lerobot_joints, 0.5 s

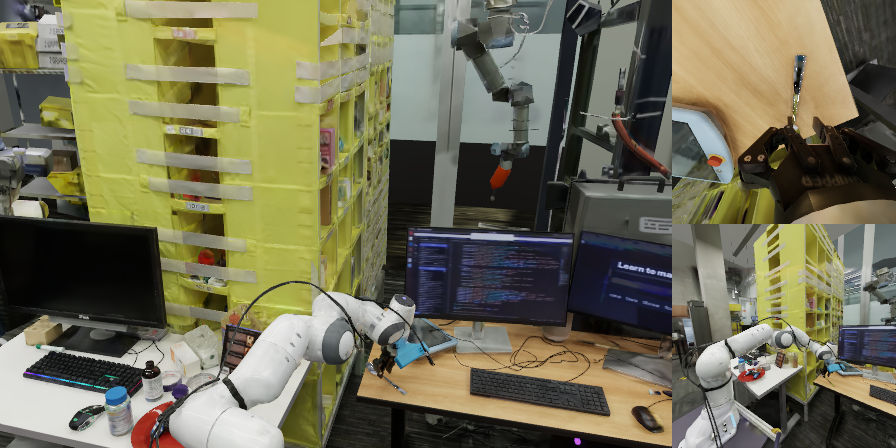R joints -27 67 -9 -58 28 128 -88, 696 -387 4, 21 13 -97, -65 76 -3, 41. Camera -801 -235 1107, 94 1 -34, 1 -100 0
{"j1.pos": -27.0, "j2.pos": 66.7, "j3.pos": -9.0, "j4.pos": -57.9, "j5.pos": 27.5, "j6.pos": 128.4, "j7.pos": -87.9, "grip.pos": 46}

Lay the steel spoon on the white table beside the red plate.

{"j1.pos": -26.1, "j2.pos": 69.6, "j3.pos": -9.1, "j4.pos": -56.5, "j5.pos": 28.1, "j6.pos": 133.9, "j7.pos": -86.7, "grip.pos": 40}
